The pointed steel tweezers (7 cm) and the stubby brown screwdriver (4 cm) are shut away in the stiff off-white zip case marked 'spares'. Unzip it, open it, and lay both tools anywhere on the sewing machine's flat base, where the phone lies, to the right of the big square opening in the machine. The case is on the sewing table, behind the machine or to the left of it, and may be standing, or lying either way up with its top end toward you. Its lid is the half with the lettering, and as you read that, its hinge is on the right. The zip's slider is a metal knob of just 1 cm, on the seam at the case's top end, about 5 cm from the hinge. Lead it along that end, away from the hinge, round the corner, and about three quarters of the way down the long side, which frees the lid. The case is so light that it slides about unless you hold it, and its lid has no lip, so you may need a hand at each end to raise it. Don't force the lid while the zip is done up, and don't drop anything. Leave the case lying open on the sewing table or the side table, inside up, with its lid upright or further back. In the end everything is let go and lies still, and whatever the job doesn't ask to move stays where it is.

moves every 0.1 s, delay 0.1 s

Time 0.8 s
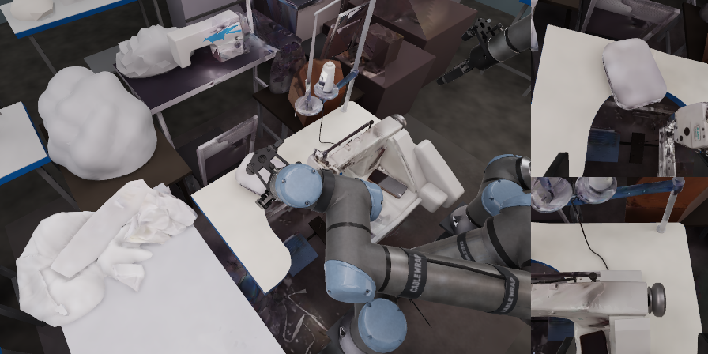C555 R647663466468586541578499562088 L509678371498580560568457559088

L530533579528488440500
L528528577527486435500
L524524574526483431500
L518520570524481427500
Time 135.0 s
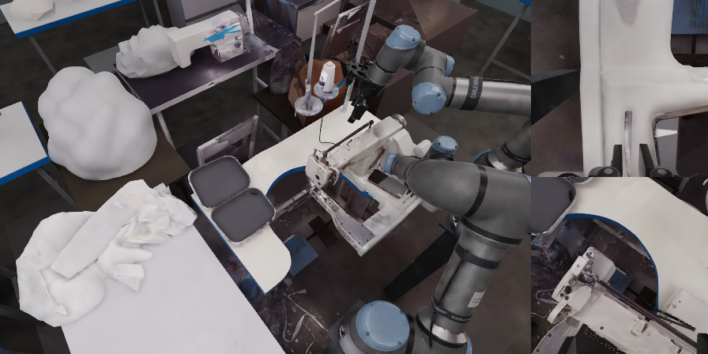C555 R574692452475597507529501596087 L653778424500600500438500578015

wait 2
L492497500
L468487499
L434473496499501500500
L395458488499502500500
L407463488
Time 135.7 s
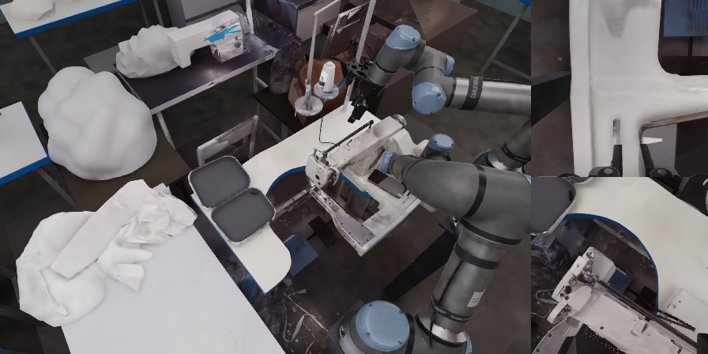C555 R574692452475597507529501596087 L643774424500600500438500579015

L383456475500503500500
L367452457500503500500
L391462461
L378461442500503500500
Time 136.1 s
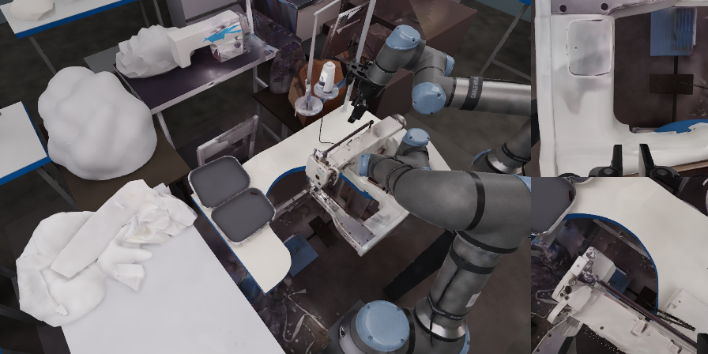C555 R574692452475597507529501596087 L614763418500600500440500580015

L412473453
L403474435500503500500
L402477420500503500500
L423483432
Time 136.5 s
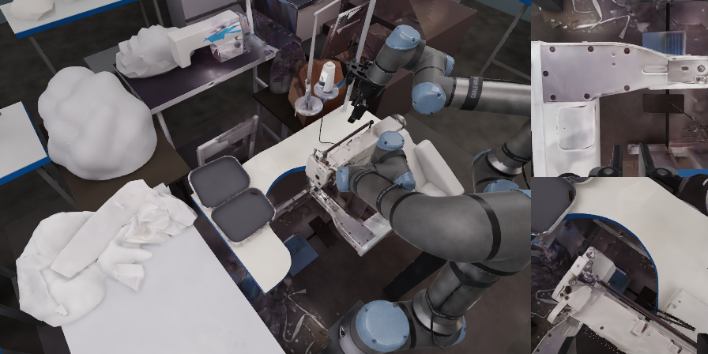C555 R574692452475597507529501596087 L590755404500600500442500581015

L426487422500503500500
L438493421
L447497424499503500500
L460500437
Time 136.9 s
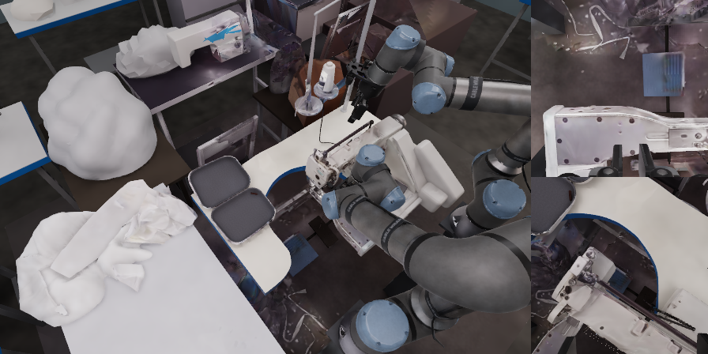C555 R574692452475597507529501596087 L572752386500600501444499583015

L475502456
L486502473
L493502485
L497502493
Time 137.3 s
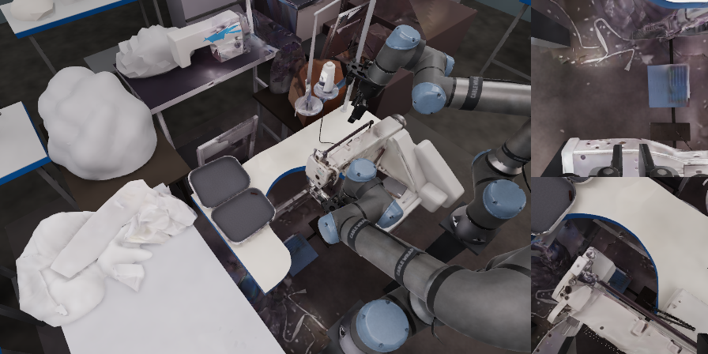C555 R574692452475597507529501596087 L566752376500600500445500583015

L499502496
L500502498
L500501498
hold
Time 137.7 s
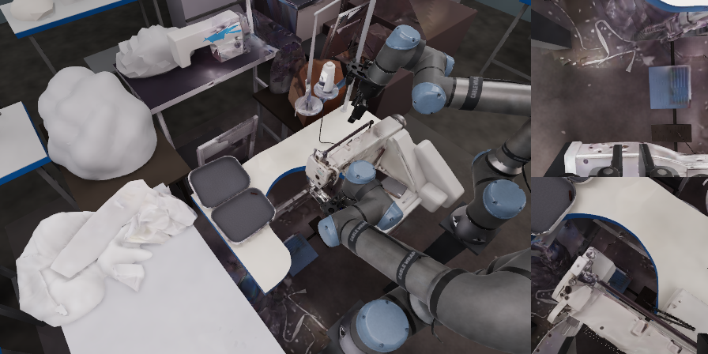C555 R574692452475597507529501596087 L566752375500600500445500583015

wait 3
L497499505
L488498516500504500500
L475498533500509500500
L457499554500515500500
L439503573500520500500
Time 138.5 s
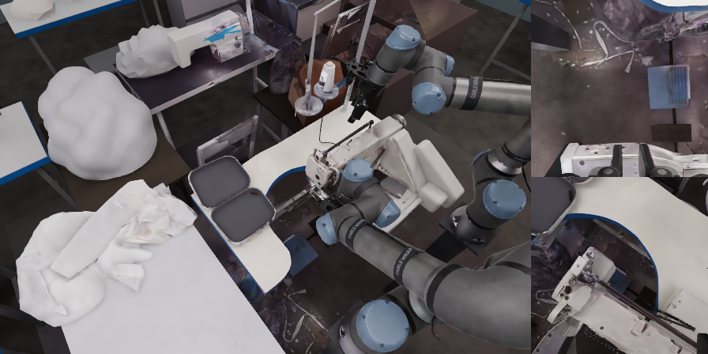C555 R574692452475597507529501596087 L562752379500600500449500586015

L422510589500525500500
L407520600500529500500
L424519579500523500500
L415530582500525500500
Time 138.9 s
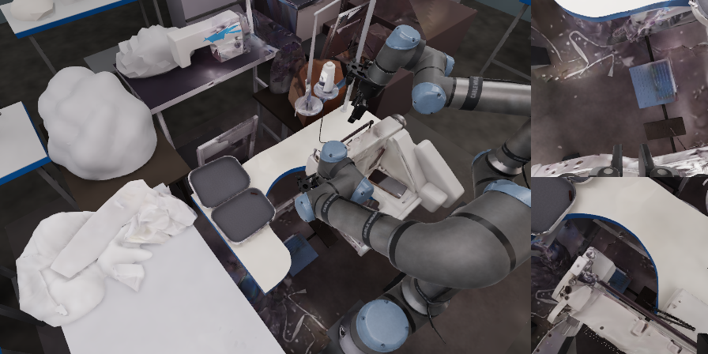C555 R574692452475597507529501596087 L544754400500600500467500595015

L409542581500527500500
L426536564500521500500
L418547566500523500500
L415556563500524500500
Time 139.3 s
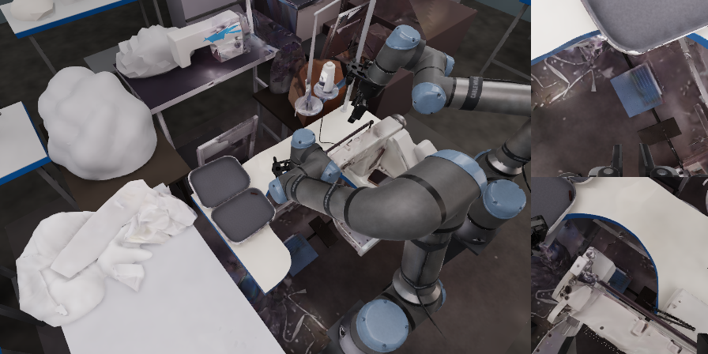C555 R574692452475597507529501596087 L525762417500600500486500599015

L411565561500525500500
L413569555500525500500
L424564545500522499500
L443551532500517499500
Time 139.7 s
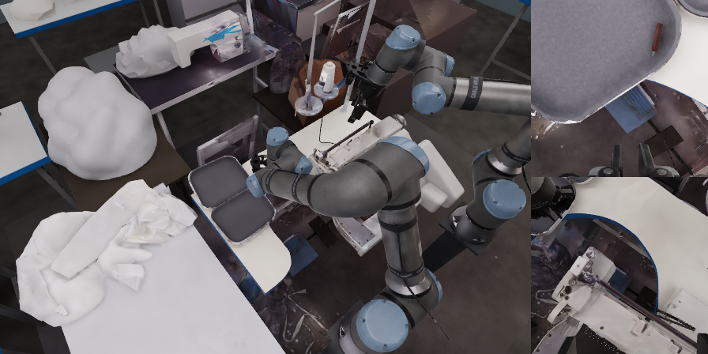C555 R574692452475597507529501596087 L504777431500600500507500600015

L463535520500511499500
L479522512500506500500
L489512506500503500500
L495506503
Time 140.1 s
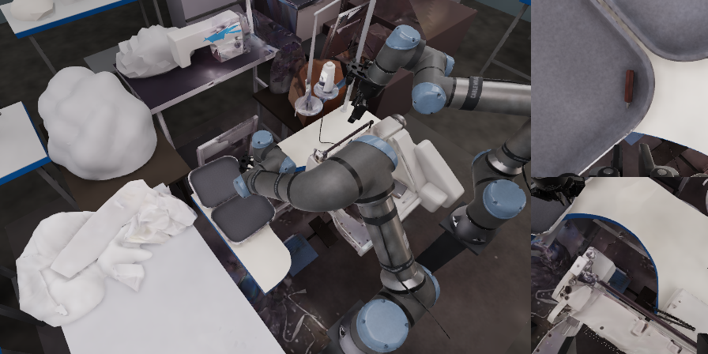C555 R574692452475597507529501596087 L495785436500600500516500599015

L497503502
L498502501
L499501501
hold
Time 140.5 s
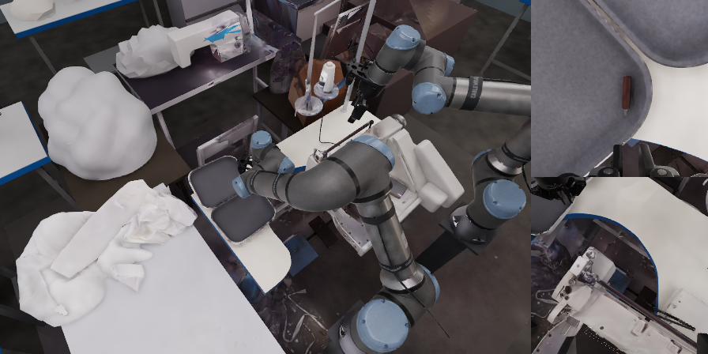C555 R574692452475597507529501596087 L494786436500600500516500599015

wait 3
L495502499504501499500
L489504499508501498500
L485506498511502498500
L485505498512502498500
L484505498512502498500
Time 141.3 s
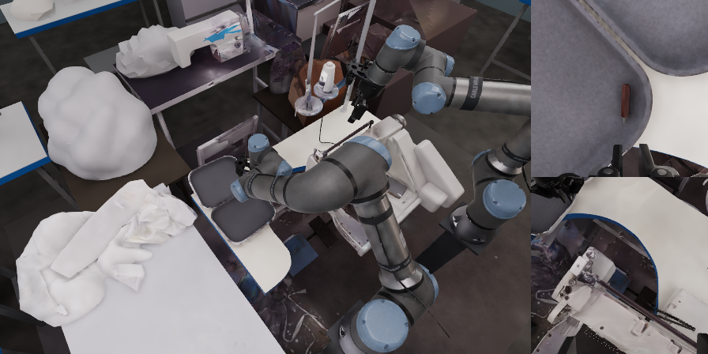C555 R574692452475597507529501596087 L492787436501600506517494598015

L484504498512502498500
L484503499512502498500
L485503499511502498500
L486503499510502498500
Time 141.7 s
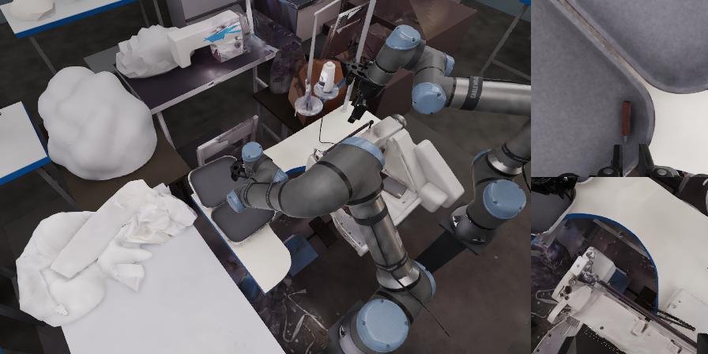C555 R574692452475597507529501596087 L488788436503599516519484597015

L490503499508501498500
L493506499507501498500
L496507499506500499500
L497508500506500499500
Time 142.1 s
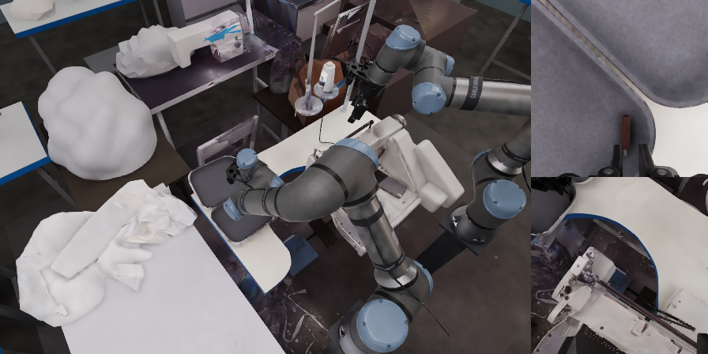C555 R574692452475597507529501596087 L485789436505597522519477595015

L498509500505500499500
L498509500505500499500
L499508500505500499500
L499506500504500499500
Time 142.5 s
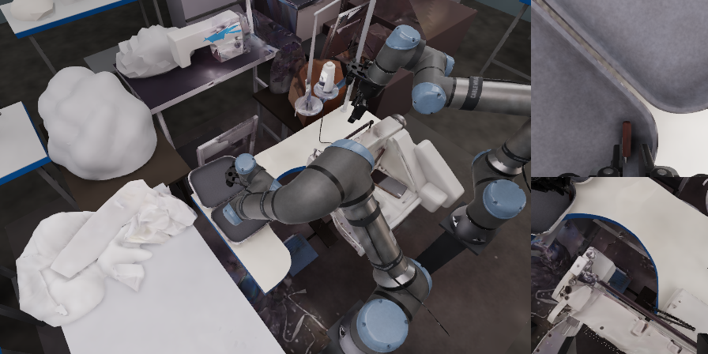C555 R574692452475597507529501596087 L484791436505596526519473594015

L500506500503500499500
L500505501
L501505501502501499500
L501505501
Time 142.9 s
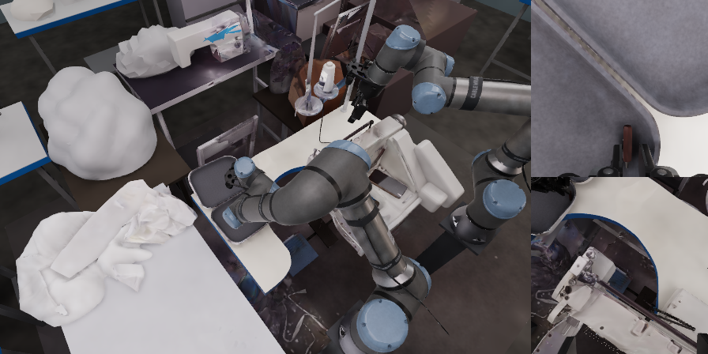C555 R574692452475597507529501596087 L484792436506596529519471594015

L501505500502500499500
L501505500
L501505500502500499500
L501505500
